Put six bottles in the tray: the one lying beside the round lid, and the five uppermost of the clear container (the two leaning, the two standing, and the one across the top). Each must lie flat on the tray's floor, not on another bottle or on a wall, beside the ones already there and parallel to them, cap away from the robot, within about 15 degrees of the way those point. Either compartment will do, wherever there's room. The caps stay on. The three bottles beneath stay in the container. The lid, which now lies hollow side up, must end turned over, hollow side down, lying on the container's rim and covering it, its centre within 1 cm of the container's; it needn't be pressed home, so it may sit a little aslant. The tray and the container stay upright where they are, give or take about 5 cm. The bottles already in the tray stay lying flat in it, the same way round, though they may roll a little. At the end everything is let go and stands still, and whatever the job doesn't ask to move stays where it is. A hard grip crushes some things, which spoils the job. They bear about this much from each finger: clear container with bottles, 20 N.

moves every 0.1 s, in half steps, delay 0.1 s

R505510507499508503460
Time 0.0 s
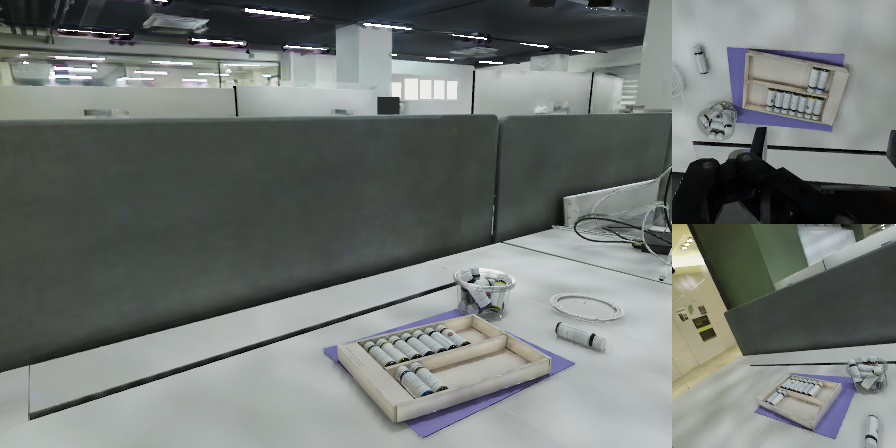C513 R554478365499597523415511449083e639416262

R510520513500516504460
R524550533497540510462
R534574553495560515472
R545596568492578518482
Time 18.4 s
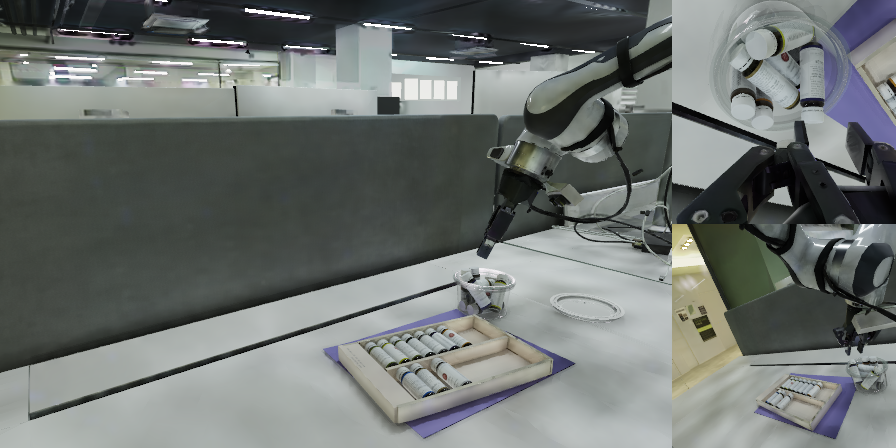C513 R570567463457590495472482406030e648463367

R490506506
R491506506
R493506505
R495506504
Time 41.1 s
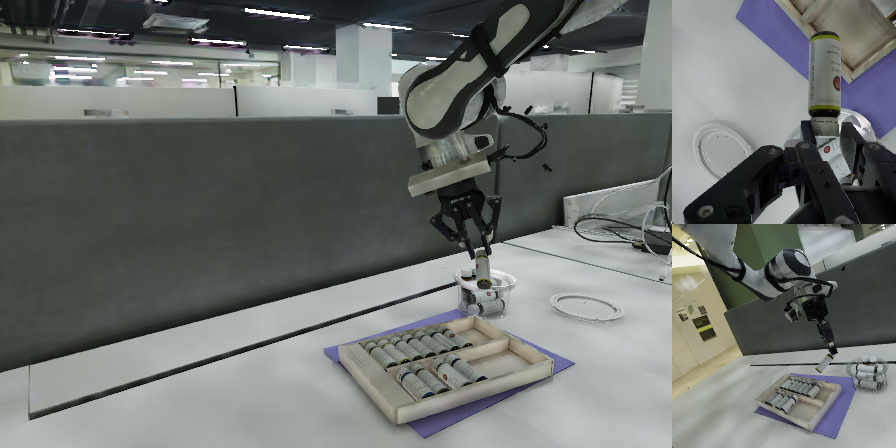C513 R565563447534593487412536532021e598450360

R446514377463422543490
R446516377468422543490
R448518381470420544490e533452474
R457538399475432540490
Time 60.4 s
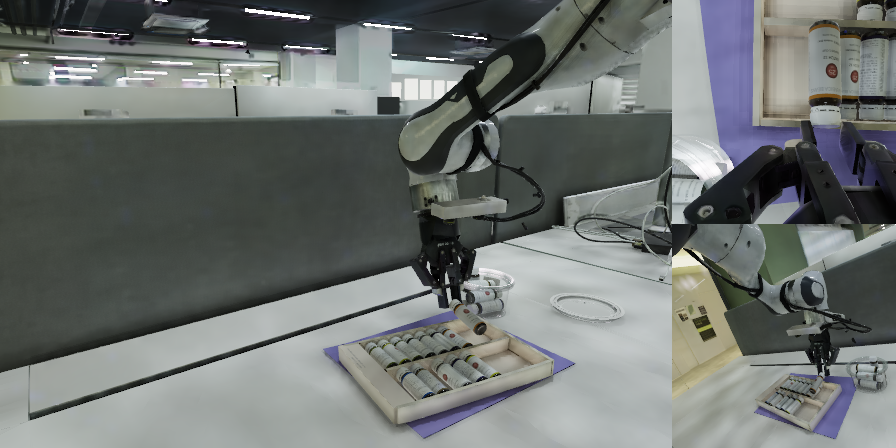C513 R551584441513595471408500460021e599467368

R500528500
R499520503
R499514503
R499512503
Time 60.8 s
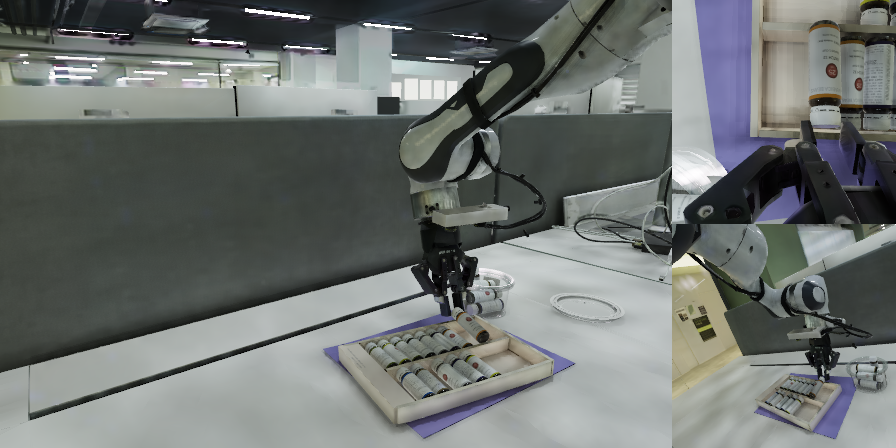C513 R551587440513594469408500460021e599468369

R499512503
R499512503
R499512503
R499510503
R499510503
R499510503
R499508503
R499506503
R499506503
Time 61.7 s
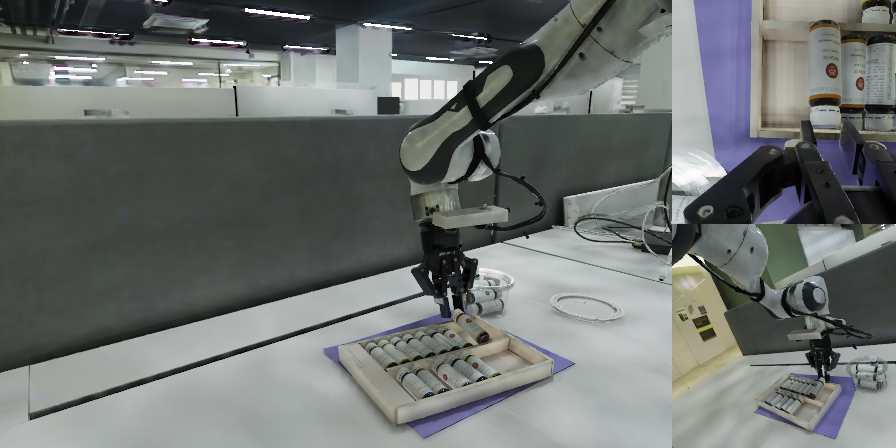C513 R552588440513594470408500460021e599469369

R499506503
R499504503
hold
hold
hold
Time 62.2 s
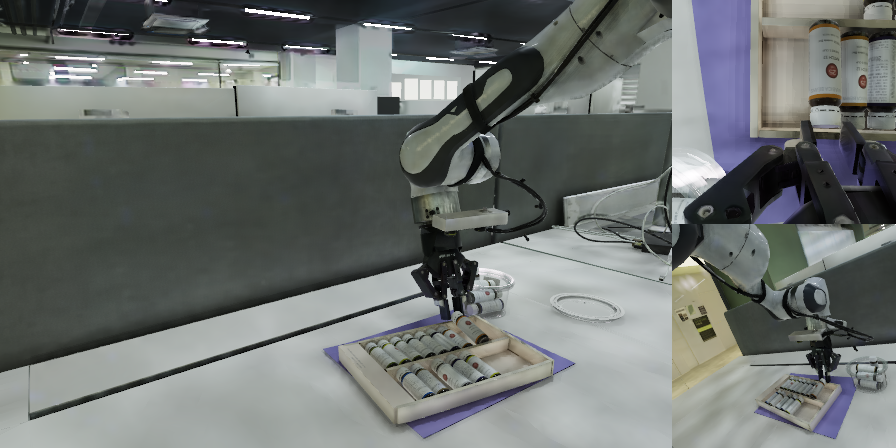C513 R552589440513594469408500461021e599470369

R498494501
R498494501
R500494500
R500494500
R502494499
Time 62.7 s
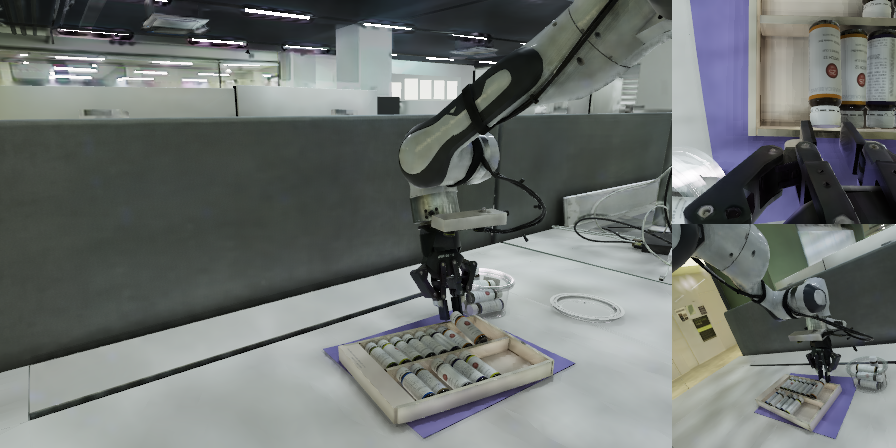C513 R551589440513594470408500461021e599470369

R504496498
R504496498
hold
hold
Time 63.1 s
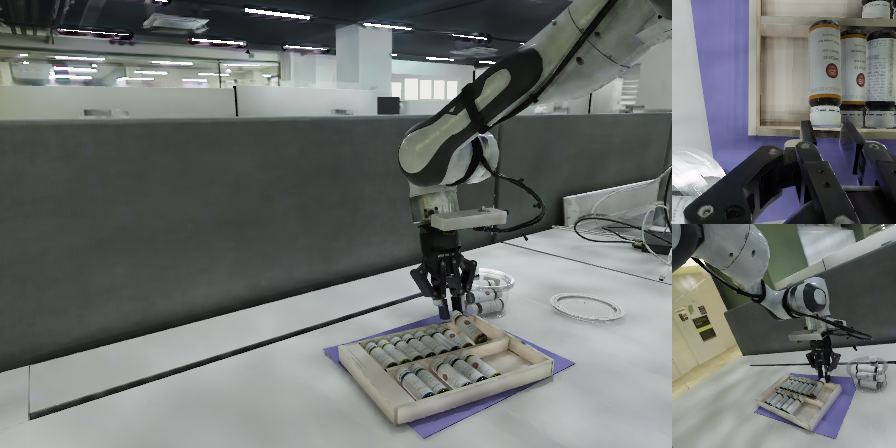C513 R551589440513594469408500461021e598470369

R502498499500498500514
R502498499500498500509
R502498499500498500509
hold
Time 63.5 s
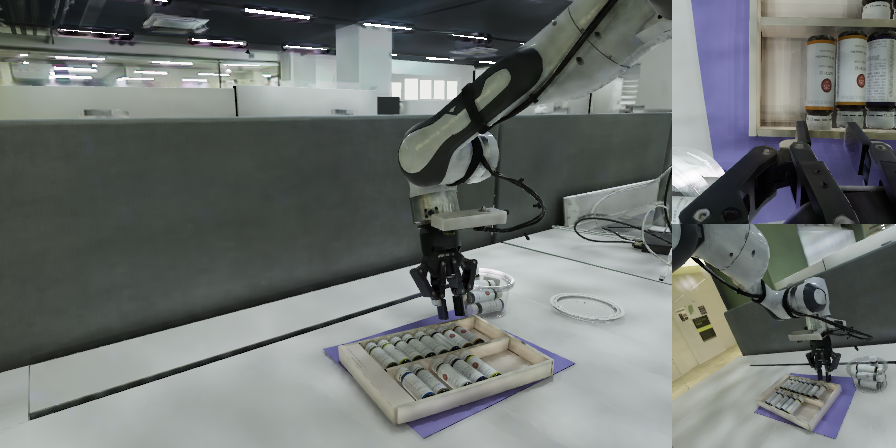C513 R551589440513594469408500461029e599470369

hold
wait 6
R502484499
R501470497
R504438505503508497500
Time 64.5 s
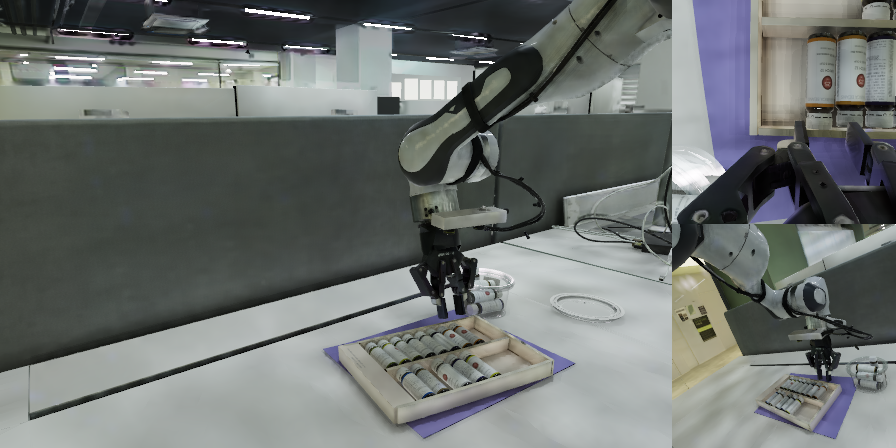C513 R551588441513594469408500461030e599469369

R507412508505516496500
R519412525514546492500
R528424536523572487500
R540454546527596487500
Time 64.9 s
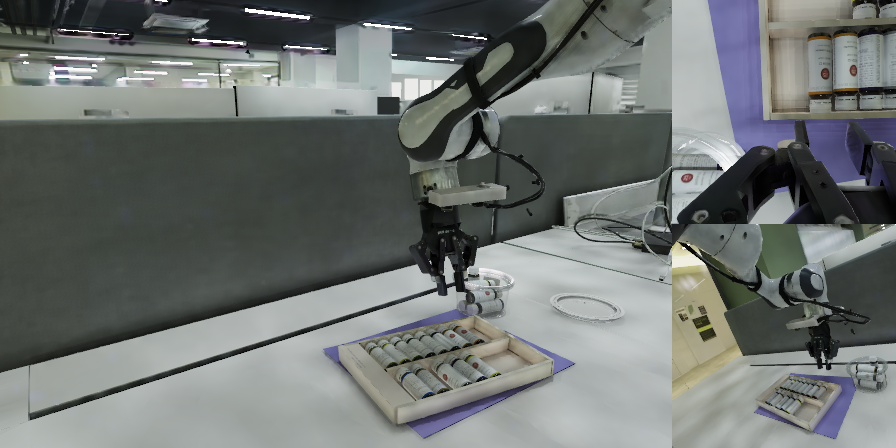C513 R552577445514595473405505470030e599464368

R543482552532606487500
R540504557531612492500
R538514558532616494500
R535514559531618496500
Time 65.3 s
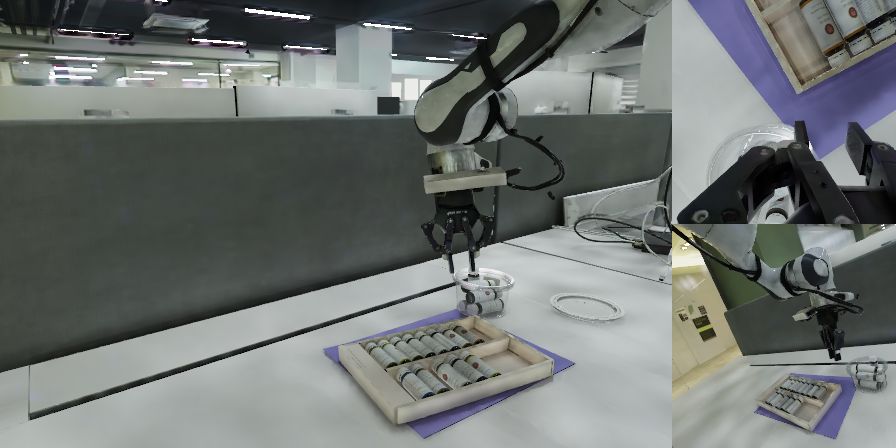C513 R559571454509598482403513520030e601458366

R533512560530618499500
R530508557527612502500
R526508554524606505500
R518508540517584506500
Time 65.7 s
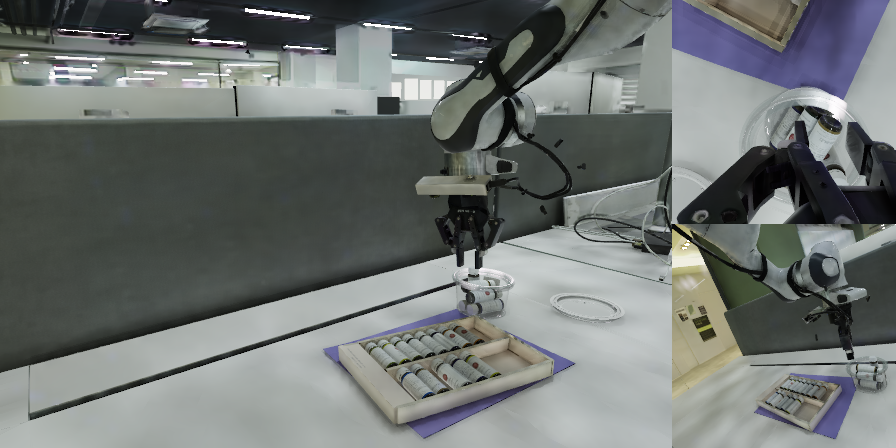C513 R566572464504600493429508570030e602458366

R513508527513564506500
R503508512509540505500
R494510502506526504500
R490510497504516505500
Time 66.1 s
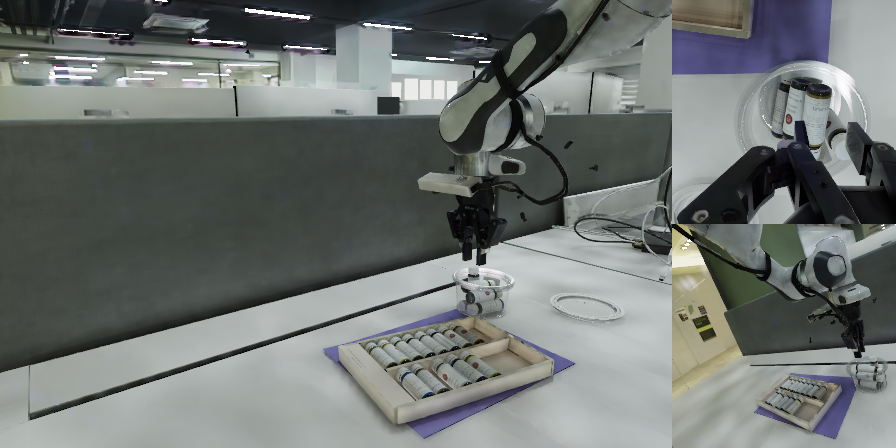C513 R569572469502600498452503587030e602458366

R491510495502510506500
R491508495502508504500
R493508494502508504500e491494495
R496506495502506504500
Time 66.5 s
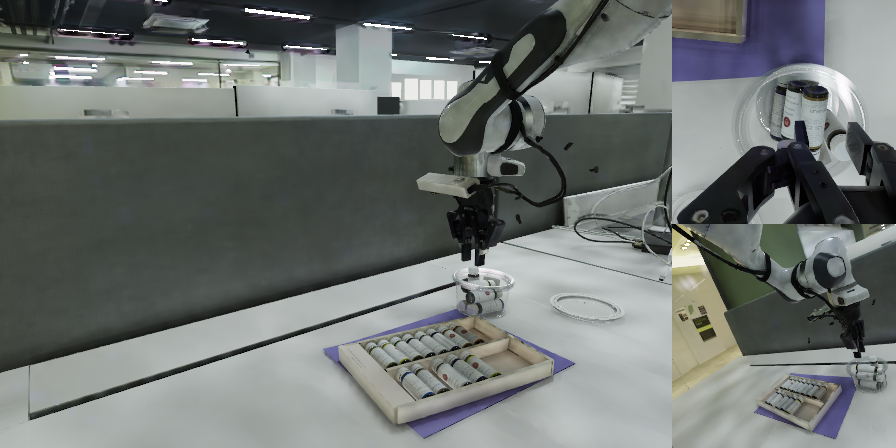C513 R568573469501600499455501589030e602458366

R496504495
R498500496
hold
hold
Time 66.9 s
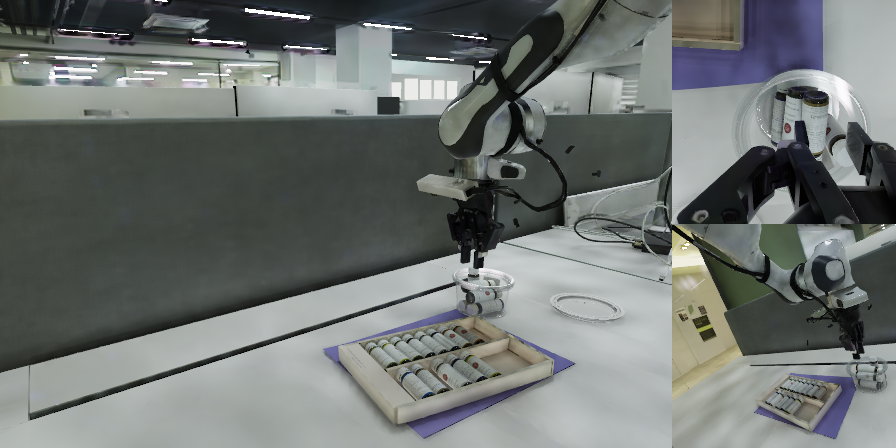C513 R568573469500600500457500590030e601457365

hold
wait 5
R501516502
R506530504500496500500
R504544505
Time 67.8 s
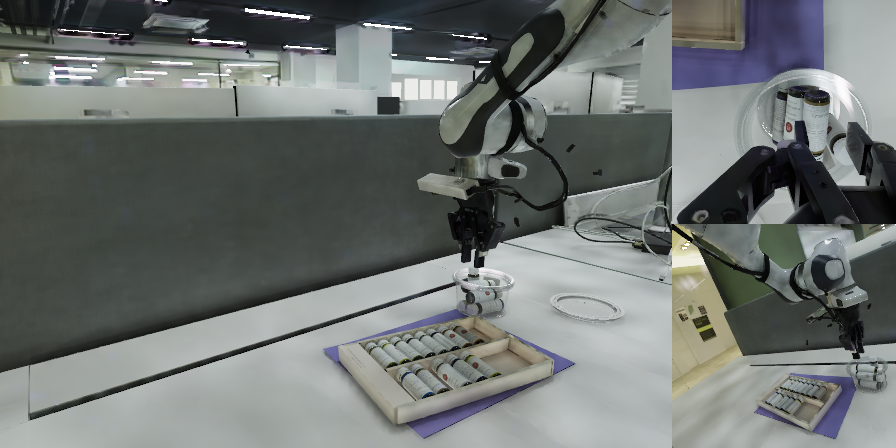C513 R568573468500600499457500590030e601457365

R503554507
R501556508
R500554511
R500544511
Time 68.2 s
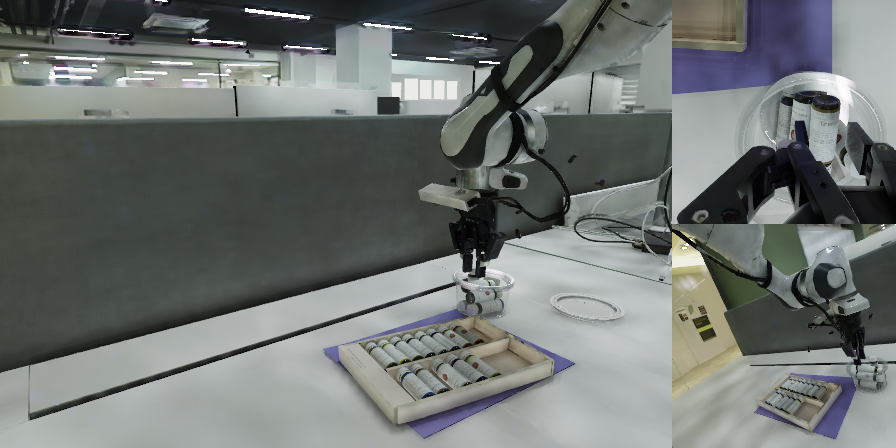C513 R569579468500600499457501590030e601459366

R499536513
R498528516
R498524516
R498522516
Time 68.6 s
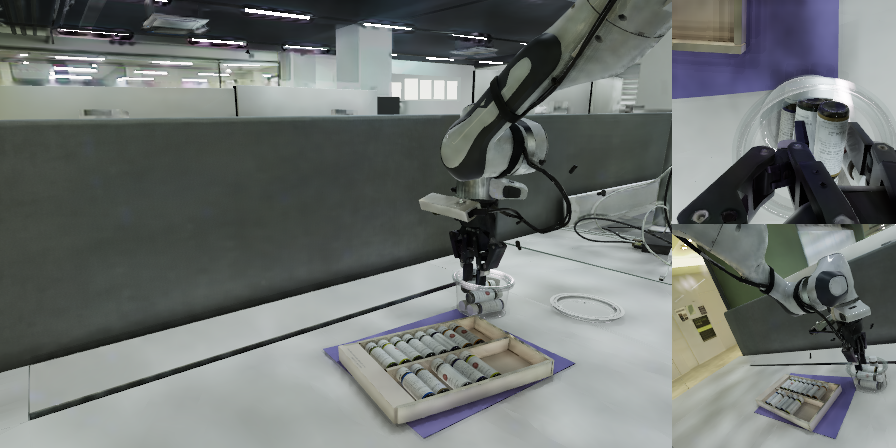C513 R569583467500600499457501590030e601461367

R498524516
R497524514
R499522513
R499522513
R499522513
R499520513
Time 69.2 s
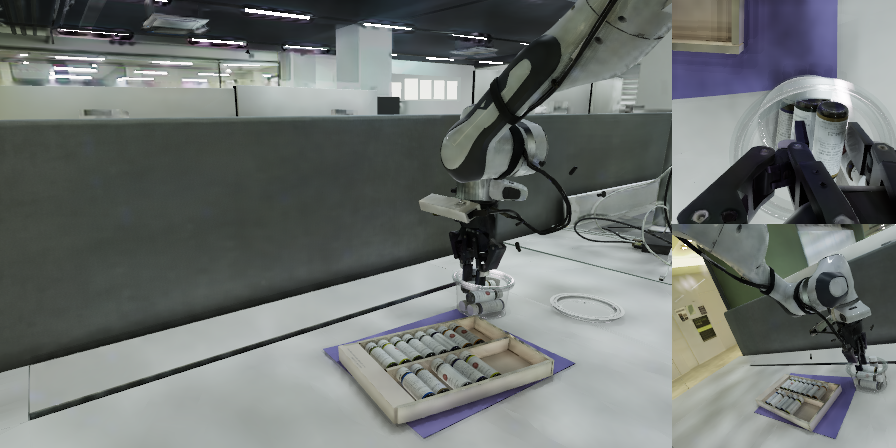C513 R569583468500600500457500590030e601461367

R498520512
R499514509
R500506506
R500496506
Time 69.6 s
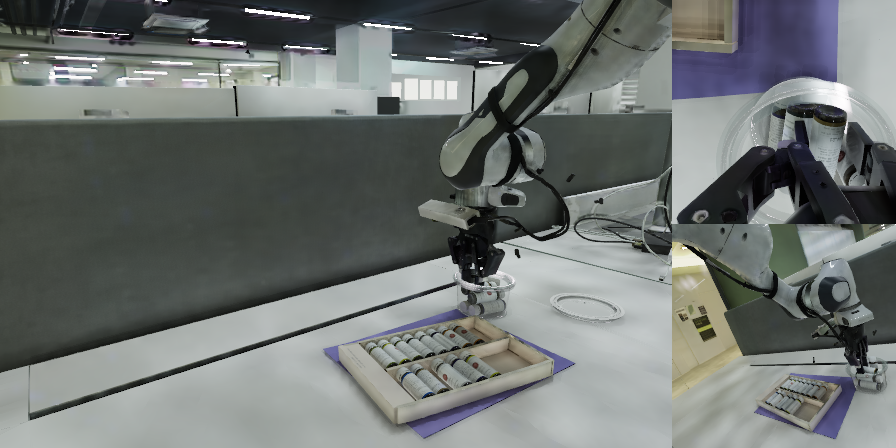C513 R569586469500600500455500590030e600464368

R501494502
R502494499
R502494499
R503494497
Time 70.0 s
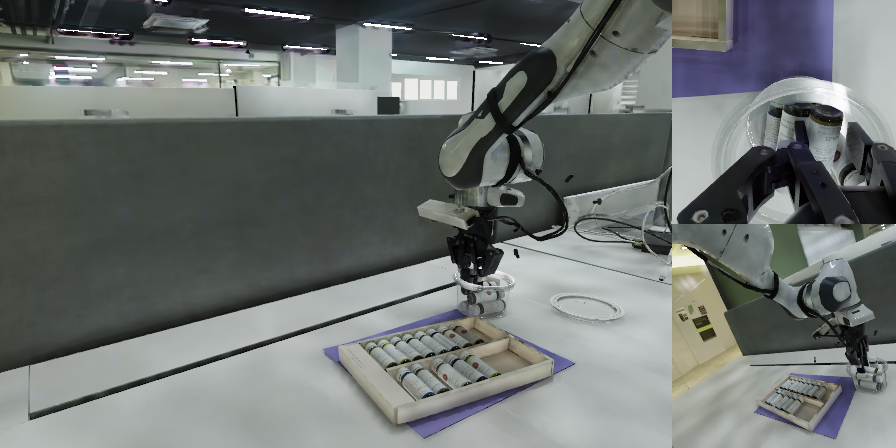C513 R568586469500600500455500589030e600465368

R503494497
R501496497
R501496497
R501496497
R501496497
R501496497
R502502499
R502506499
R502506499
R502506499
R500506500
R500506500
R500506500
R500506500
R500506500
R500506500
R500506500
R500506500
R500506500
R500504500
R500504500
R500504500500500500470
R500504500500500500470
R500506500500502500473
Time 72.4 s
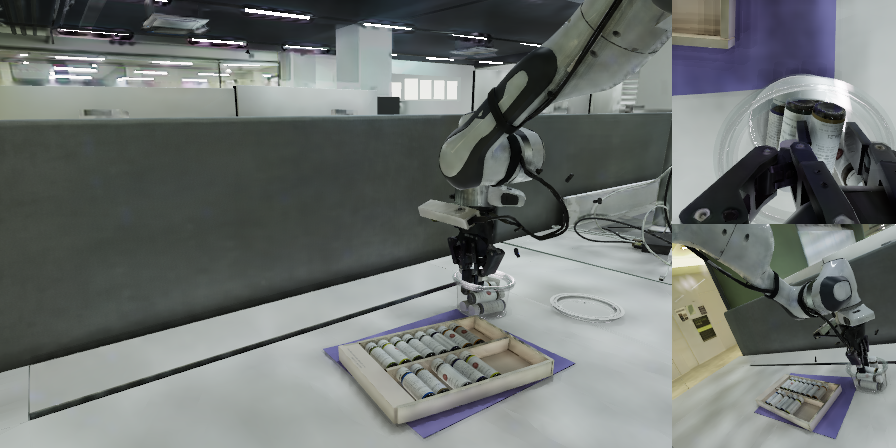C513 R569586469500600500455500589025e600465368

R500506500500502500477
R500506500500502500477
R500506500500502500478
R500506500
R500504500
R500504500
R500504500
R499500498
R500496496
R501488493
R502480488
R502468484
R503456480
R503436475
R503416471
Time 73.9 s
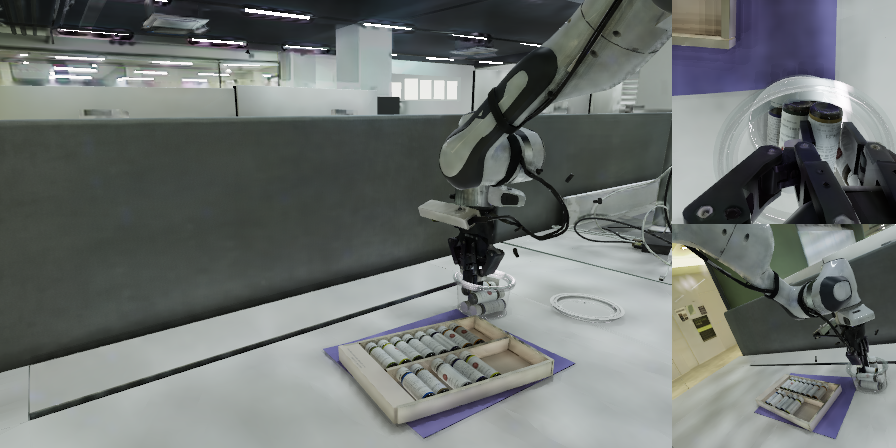C513 R569586469500600499455501589022e601464368

R500388463502496499490
R498364453503492501490
R496372420505466502490
R495386386510442503490
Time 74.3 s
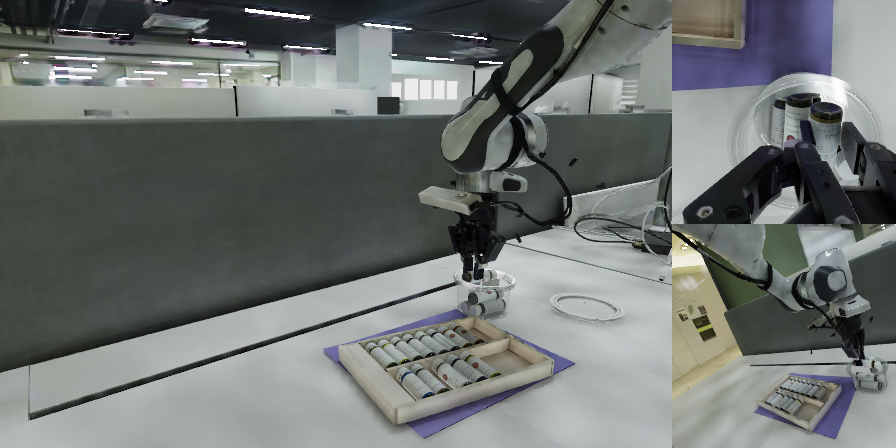C513 R568577468500600501453499588022e601457365

R497424359513420501490
R499456338518408501490
R503478331519402499490
R506488329521400498490
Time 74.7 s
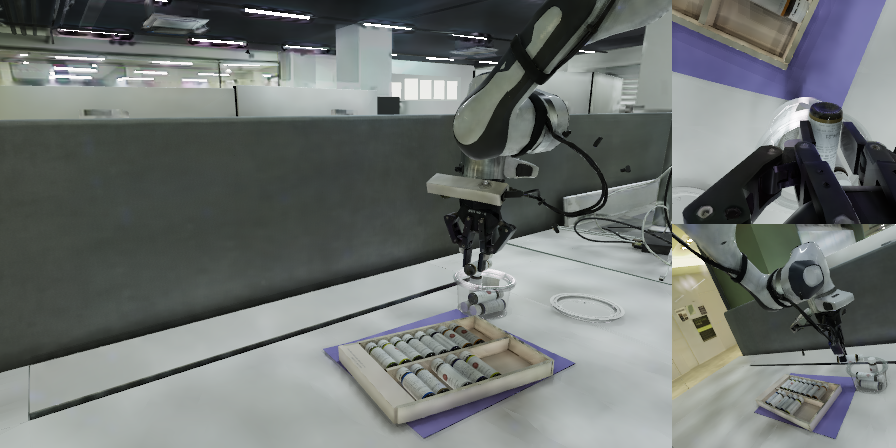C513 R565571454497600507423493564022e604442357

R510490332524398495490
R511488336525398492490
R511486340526400489490
R510486343528400489490
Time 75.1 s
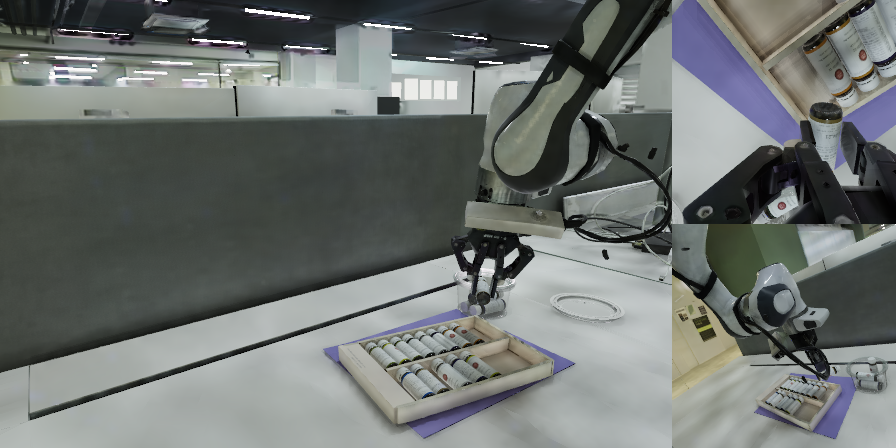C513 R562576433493599515402491517022e607433351

R509502358525410488490
R510518371525418488490
R510526412520444490490
R506526446512466493490
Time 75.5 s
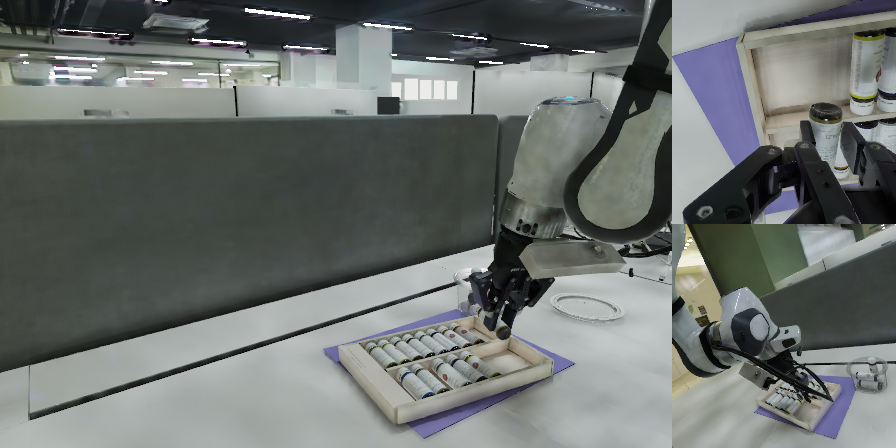C513 R562582413490597522404496471022e603430346

R503510480509484496490
R503496501508492499490
R506484509507496501490
R505476511507498501490
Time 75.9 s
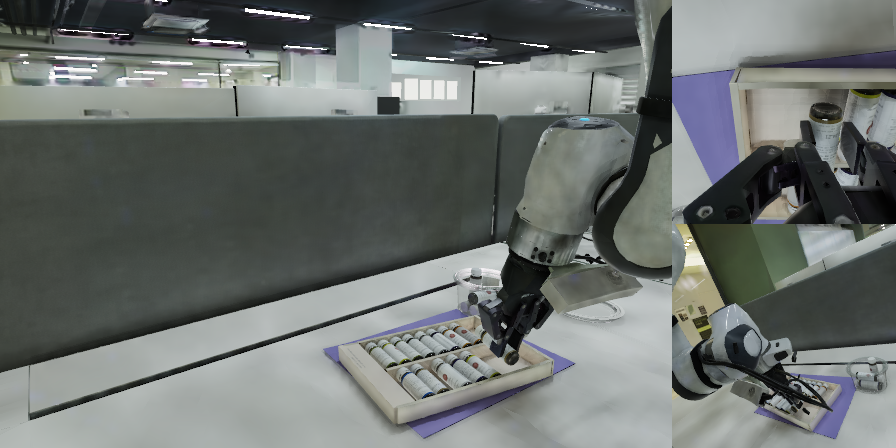C513 R562587407490597523408500461022e595433345

R505474511
R504474509
R502478506
R503480501
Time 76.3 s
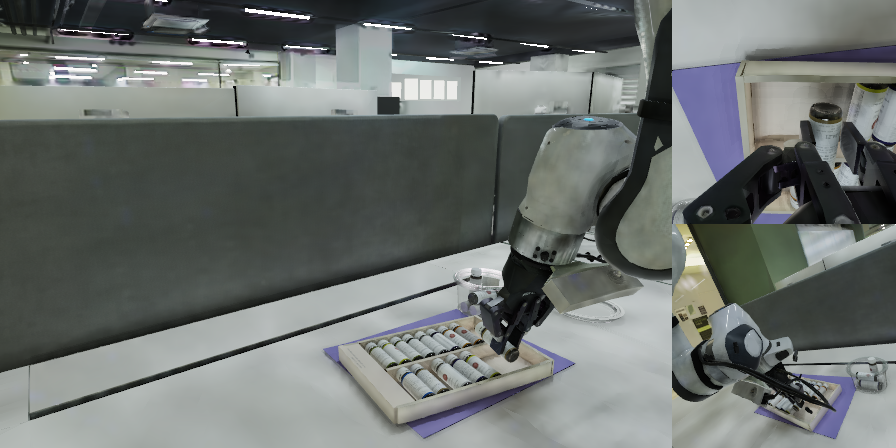C513 R563586408489596525408500460022e594433345

R501484497
R502488495
R503494492
R504498494
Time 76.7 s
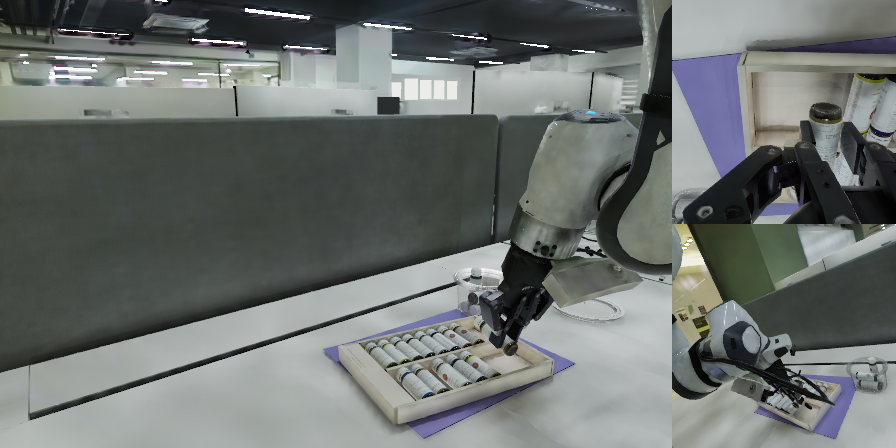C513 R563584409489596526408500460022e594432344

R503502497
hold
hold
hold
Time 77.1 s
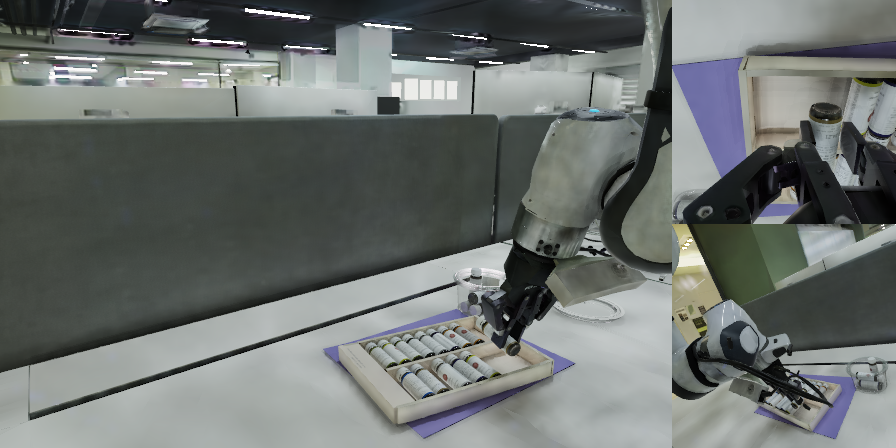C513 R563584408489596526408500460022e595431343

hold
hold
hold
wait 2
R498514501
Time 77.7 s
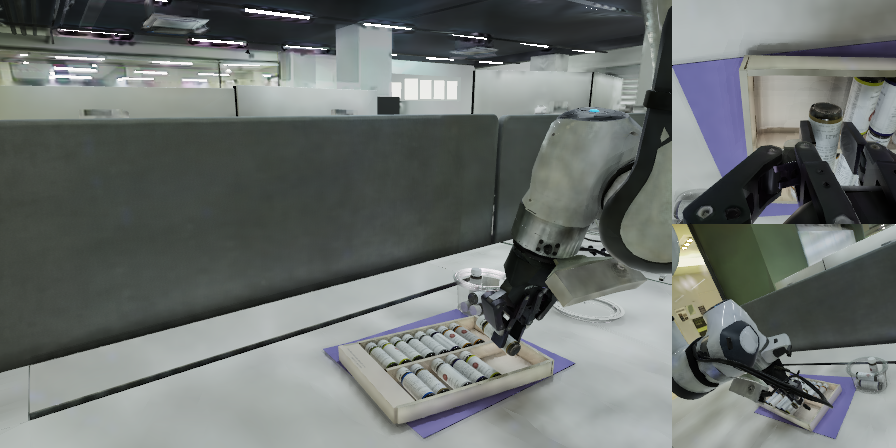C513 R563584408489596526408500460022e595431343

R496526502
R497536499
R497542499
R497536499
R497530499
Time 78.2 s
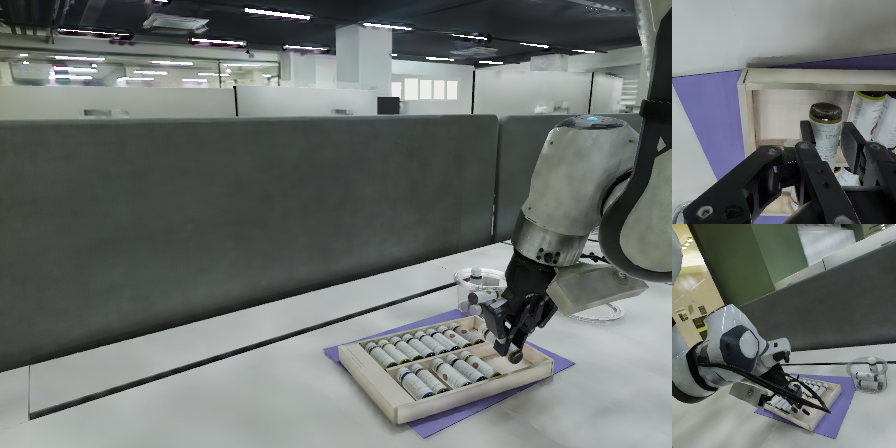C513 R564587406490596525408501461022e593433344

R498522501499500503490
R498516501498500501490
R498510501494500500490
R498510501491500499490
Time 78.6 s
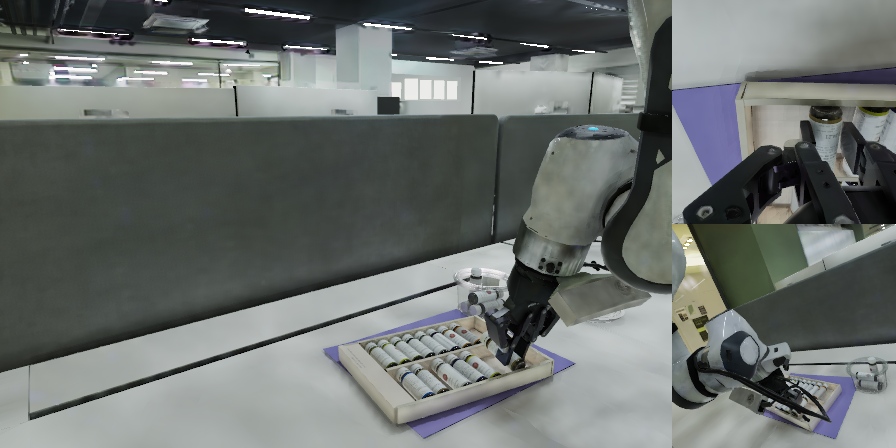C513 R564589405491597524408501461022e591434345

R498510501485500495490
R501508502483500494490
R503508501482498492490
R503506501482498492490
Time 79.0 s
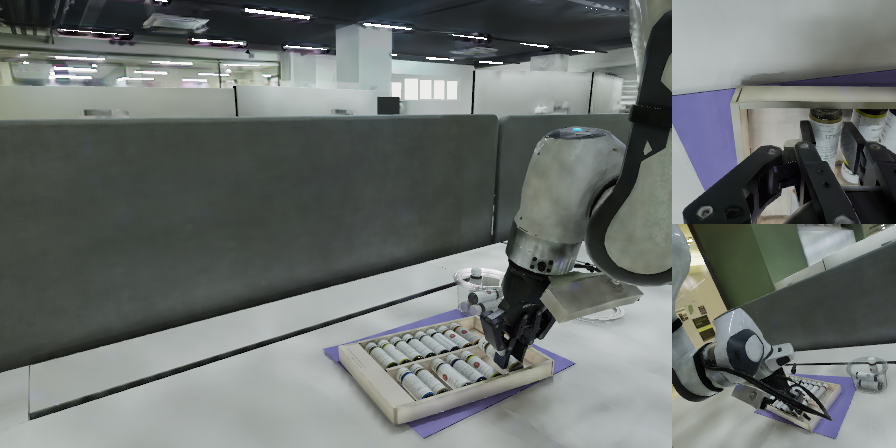C513 R564591405493598518408500462022e596434347

R503510501483498494490
R503512501484498493490
R503516501487500494490
R503522501488500496490
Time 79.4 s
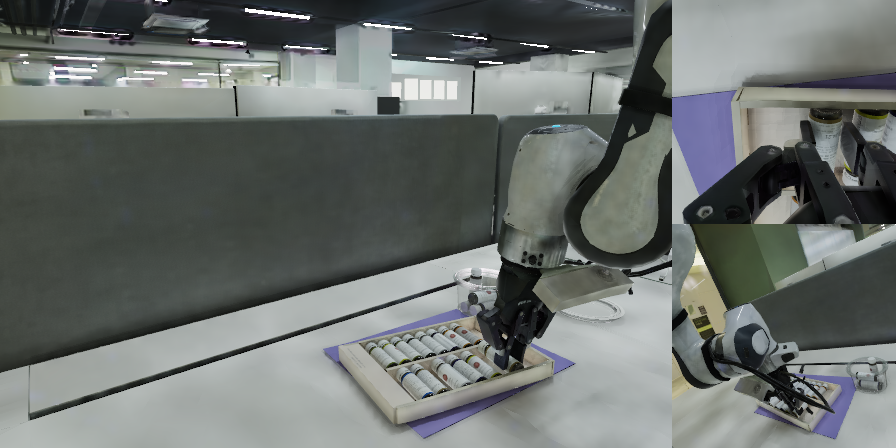C513 R564591405496599511408501461022e603434350

R501522502490500497490
R501522502494500500490
R501520502
R501518502
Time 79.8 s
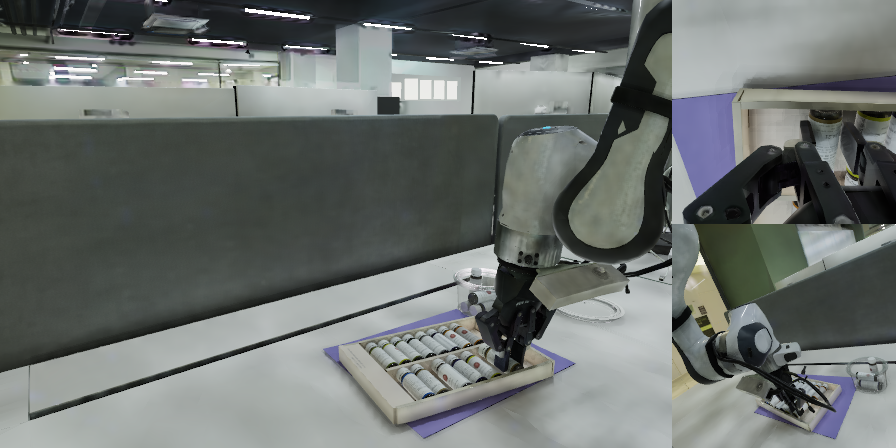C513 R564592405498600508408501460022e604435351

R499514503
R499514503
R499512503
R499508503
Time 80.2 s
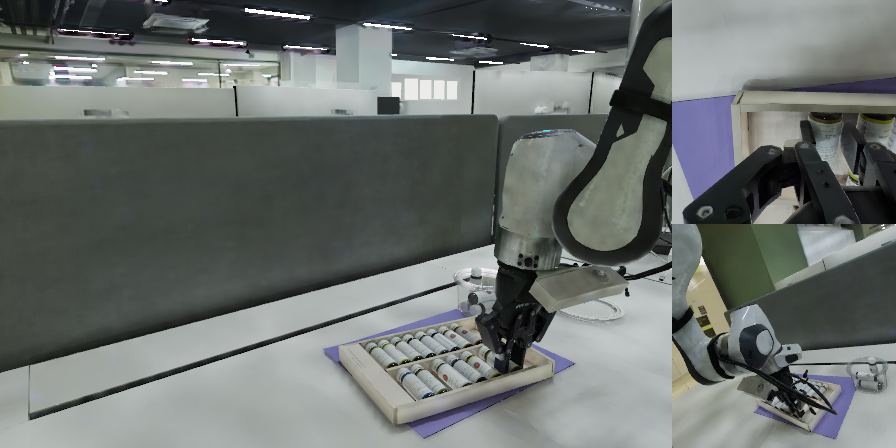C513 R564594405497600507408500460022e605436352

R499506503
R499504503
R499504503
R499504503
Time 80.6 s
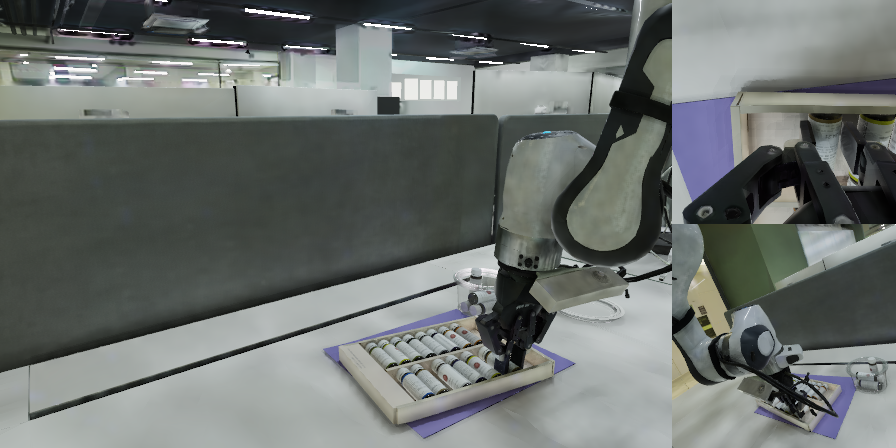C513 R564594405497600506408500461022e605436353

R499504503
R499504503
R499504503
R499504503
R499504503
R499504503
R499504503500500500514
R499504503500500500508
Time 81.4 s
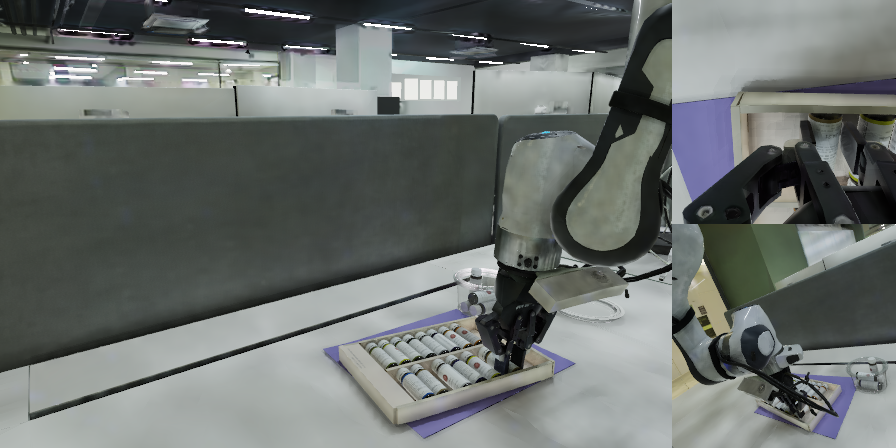C513 R564594405497600506408500461022e605436353

R499504503500500500508
hold
R500494504
R500488504
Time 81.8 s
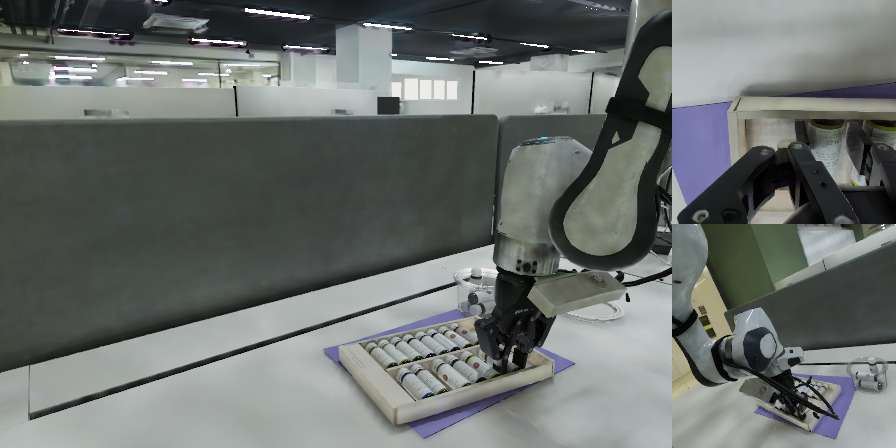C513 R564596405497600505408500461029e605438354

R501488502
R502488499
R501490497
R501490497
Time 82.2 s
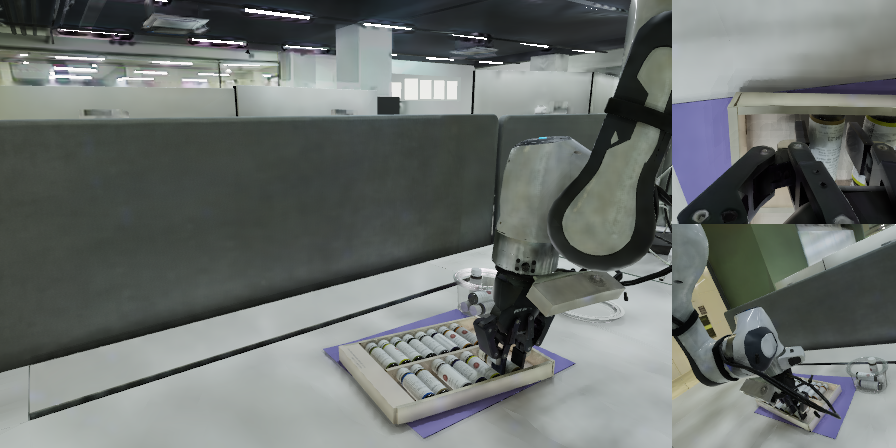C513 R564596406497600506408500460029e605438354

R501490497
R503476497
R502462495
R507434523510512494500
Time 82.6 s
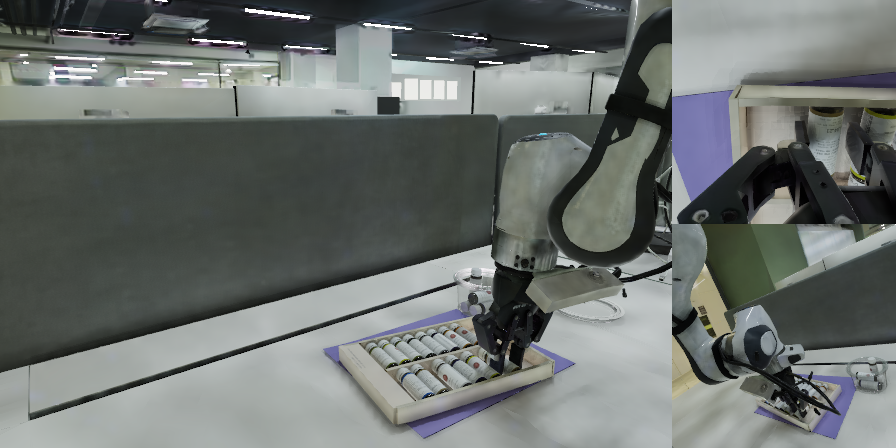C513 R563594406497600507408500460029e605436353

R513412549521522487500
R517414586536538483500
R515424611548550480500
R509440630557556481500
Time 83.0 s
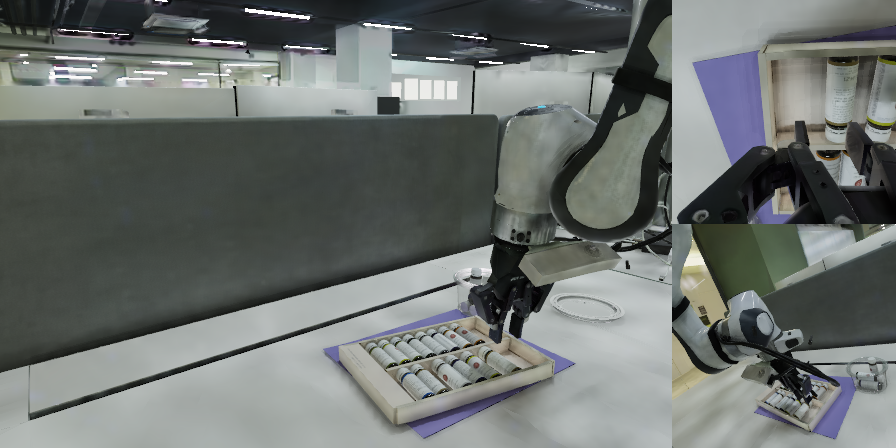C513 R566583415502598518405508470029e602432347

R500456644563556485500
R496466655568554492500
R496478666571552495500
R494484673575546498500
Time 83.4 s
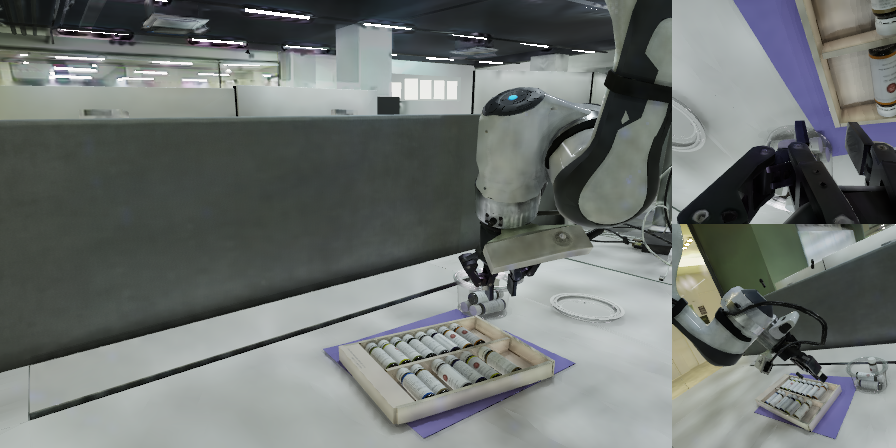C513 R569573433519588543402519503029e585433338

R492486678577542499500
R487484676578534501500e334696464
R482484669576528502500e358710469
R475488640564518502500
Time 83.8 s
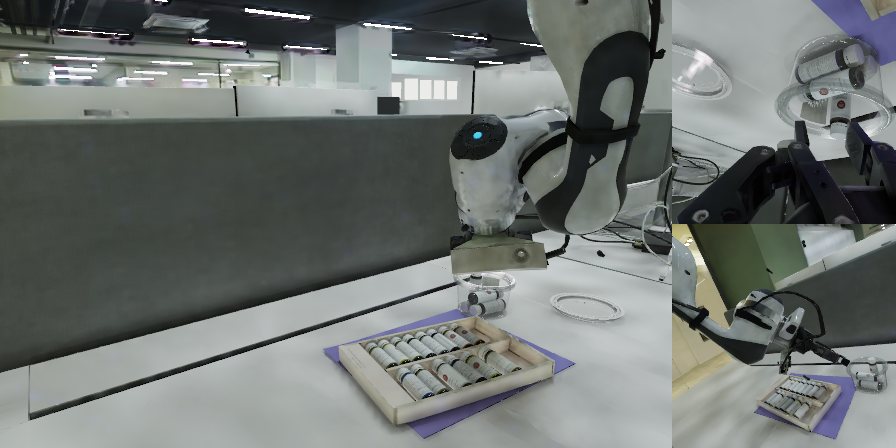C513 R573568455534570563407514534029e565449333

R469494610550510501500
R465500573533500502500
R468498548520496501500
R469496530513494501500
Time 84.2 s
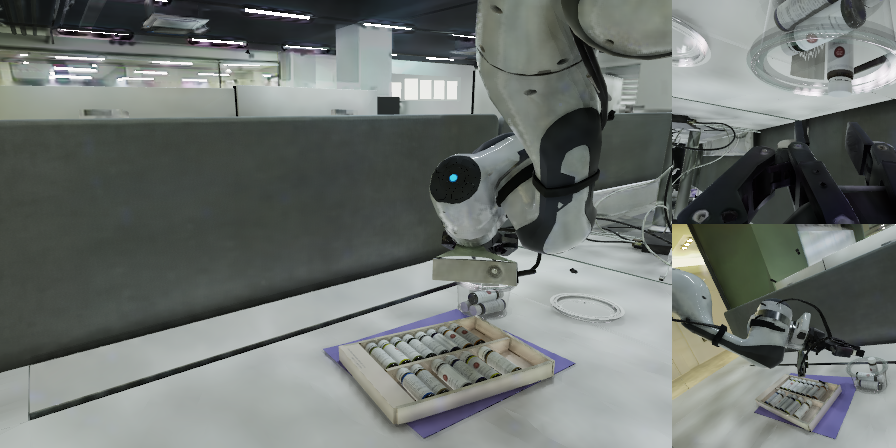C513 R574568468540555574411505544029e554466331

R470494521510494503500
R469494515508496503500
R470496512505496502500
R473500509504496500500
